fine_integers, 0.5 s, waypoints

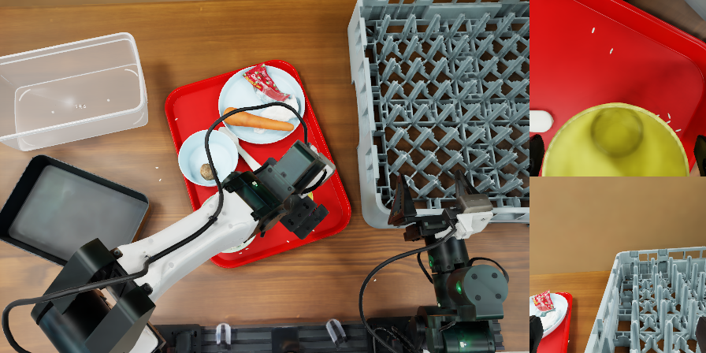R 241 -239 210, 100 8 2, 8 -99 -10, 95. L 255 -31 84, 27 -30 -91, -74 -67 0, 95. Camera 40 23 891, 30 0 -95, -3 -100 -1
24057,-23931,20983,-21117,276,-21476,9460,25486,-3121,8427,26661,-11812,5649,9460

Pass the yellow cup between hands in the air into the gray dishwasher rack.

24056,-23930,20993,-21113,275,-21479,9460,25440,-2974,7982,26717,-11854,5649,9460
